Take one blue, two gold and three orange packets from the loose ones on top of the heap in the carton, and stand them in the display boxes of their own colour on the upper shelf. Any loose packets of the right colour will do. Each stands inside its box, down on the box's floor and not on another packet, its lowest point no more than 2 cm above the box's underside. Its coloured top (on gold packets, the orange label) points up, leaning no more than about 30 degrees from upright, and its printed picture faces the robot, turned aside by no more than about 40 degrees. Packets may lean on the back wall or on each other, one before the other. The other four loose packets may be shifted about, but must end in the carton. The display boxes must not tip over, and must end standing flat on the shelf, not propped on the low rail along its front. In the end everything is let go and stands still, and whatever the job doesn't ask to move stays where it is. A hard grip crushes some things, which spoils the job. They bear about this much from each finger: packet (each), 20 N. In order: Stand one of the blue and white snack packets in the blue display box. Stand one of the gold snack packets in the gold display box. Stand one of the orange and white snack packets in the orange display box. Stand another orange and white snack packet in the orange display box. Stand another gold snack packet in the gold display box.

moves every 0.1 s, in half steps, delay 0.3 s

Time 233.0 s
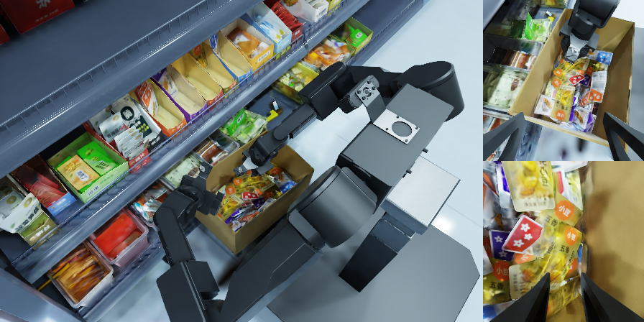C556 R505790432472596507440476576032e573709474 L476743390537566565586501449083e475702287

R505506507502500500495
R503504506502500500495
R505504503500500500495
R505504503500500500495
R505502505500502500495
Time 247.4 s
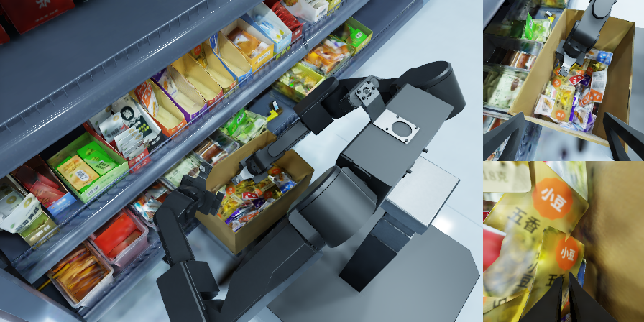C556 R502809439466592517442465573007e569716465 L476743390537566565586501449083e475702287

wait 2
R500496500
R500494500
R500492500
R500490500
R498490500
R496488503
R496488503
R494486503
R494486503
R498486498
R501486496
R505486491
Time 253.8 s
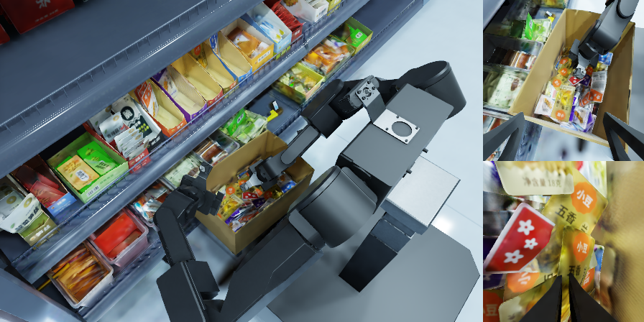C556 R509805431464591521445461574007e574719466 L476743390537566565586501449083e475702287

R519500472496496499500
R519500472
R519500472
R519500472495496497500
R519502472495496497500
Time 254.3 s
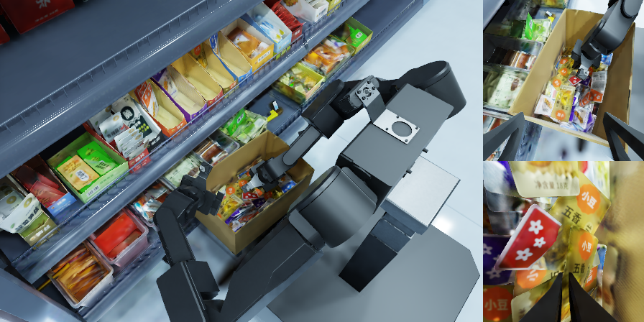C556 R511804429464591521445461574007e575719466 L476743390537566565586501449083e475702287

R519502472
R519500472
R520502474
R516502477
R515504481
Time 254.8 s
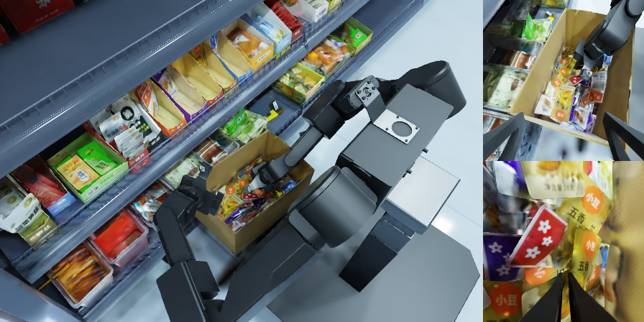C556 R512803428464591521444461574006e575720466 L476743390537566565586501449083e475702287

R515504481
R500500500500500500500
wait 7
R502486498
R502474500
R493470516498502498500
R479470540498506498500
R470478558496510499500
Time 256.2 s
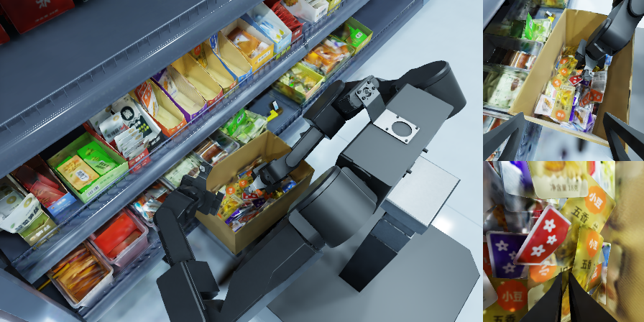C556 R513803426465591521444462574006e575720466 L476743390537566565586501449083e475702287

R462482570498512500500
R461482568502512502500
R466490569504512501500
R469494556502510502500
R469494554502510502500
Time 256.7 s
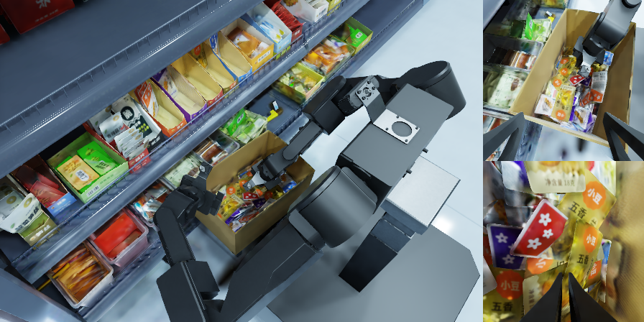C556 R513801429471594517443469576006e576717468 L476743390537566565586501449083e475702287

R468490550503508504500
R469490544503506506500
R472492537503506506500
R473496533503506504500
R475496533503506504500
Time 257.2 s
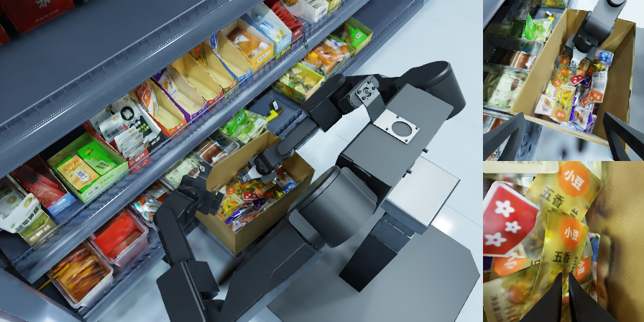C556 R511804436473595517445470578006e575716469 L476743390537566565586501449083e475702287

R474494527503504504500
R475488519
R474486515501504506500
R474484513501504506500
R476484512
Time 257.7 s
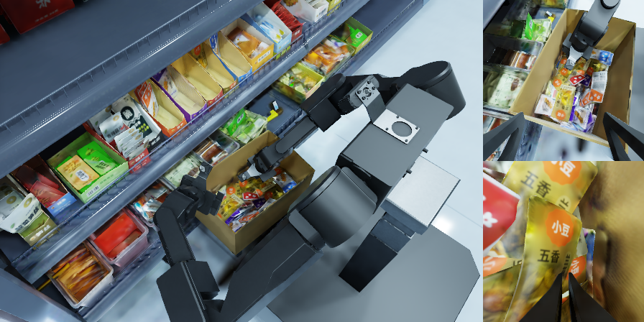C556 R511806440473595518446470578006e575716469 L476743390537566565586501449083e475702287

R476484512
R476484512
R480486512
R486490511
R493496507
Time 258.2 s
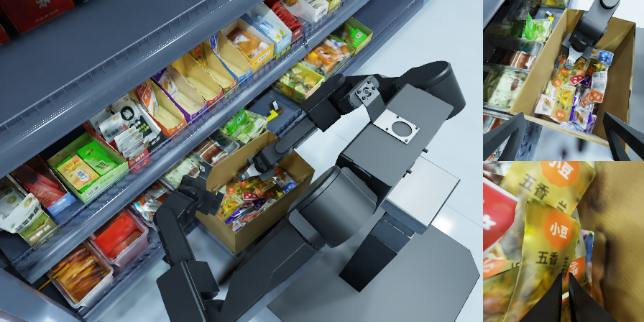C556 R510806440473594518446469578006e575716469 L476743390537566565586501449083e475702287

R496498503
hold
hold
hold
hold
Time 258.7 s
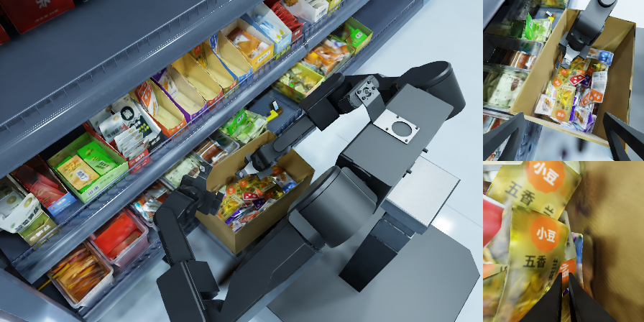C556 R508804441472594519447468579006e574715469 L476743390537566565586501449083e475702287

hold
R503502506503508506500
R504506509508516511500
R511510502505512507500
R523520490503510506500
R520518497506514509500
R519518495503512506500
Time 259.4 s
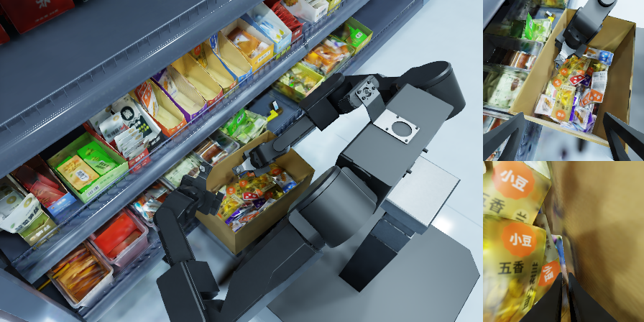C556 R505803445467591525456462581006e574716469 L476743390537566565586501449083e475702287

R519522491
R513522494
R511522496
R513524492
R512524490
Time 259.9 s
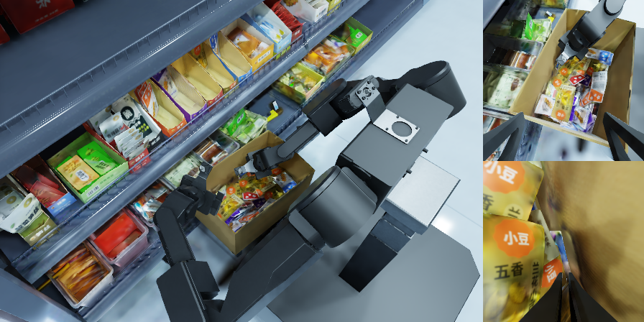C556 R507805446465588531465457583007e576719467 L476743390537566565586501449083e475702287

R512524490
R512522490
R512524490
R512524490
R514524489
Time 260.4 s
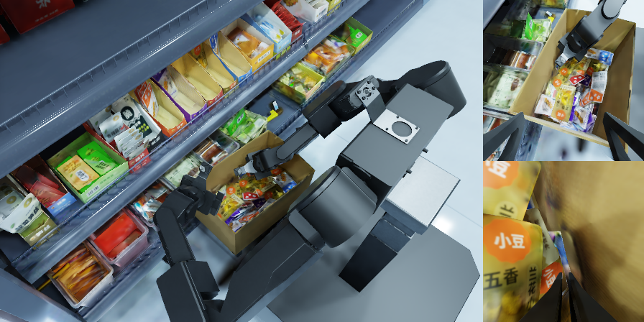C556 R507807447465588532466457583007e576720466 L476743390537566565586501449083e475702287

R514524489
R514524489
R514524489
R514518487
R516516487
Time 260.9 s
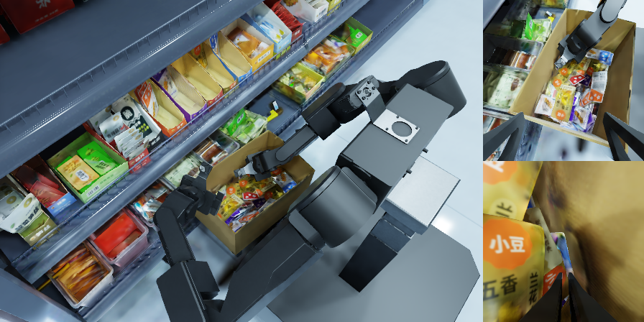C556 R506810447465588532466456583007e576721465 L476743390537566565586501449084e475702287

R514514487
R514514487
R514514487
R514512487
R512510490
R500500500500500500500
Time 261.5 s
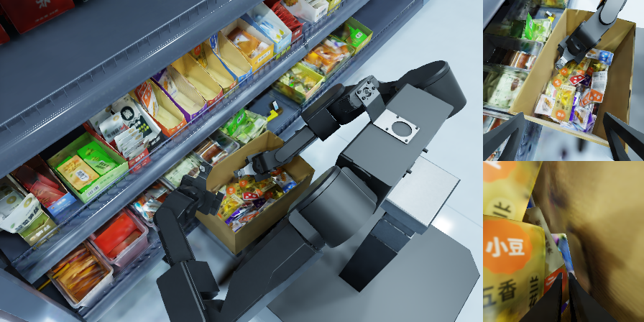C556 R507811446465588532466457583007e575722464 L476743390537566565586501449084e475702287

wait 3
R503500495498502498500
R504498489493504497500
R503496483491502495500
R505494481491502494500
R505494481490502492500
R500500500500500500500
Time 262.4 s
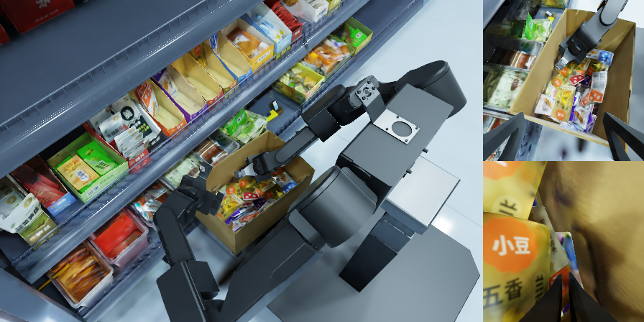C556 R507812446466589531467458584007e576722464 L476743390537566565586501449084e475702287

R500500500500500500500
R506502497
R501498494
R499498494
R501494492
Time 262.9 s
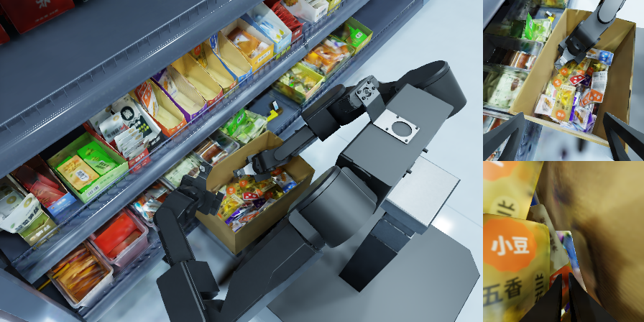C556 R507811446469591529468461586007e576722464 L476743390537566565586501449084e475702287

R502490489496496499500
R504492487493498497500
R500500500500500500500
R500500500500500500500
R504502501
hold
R501496496498498498500
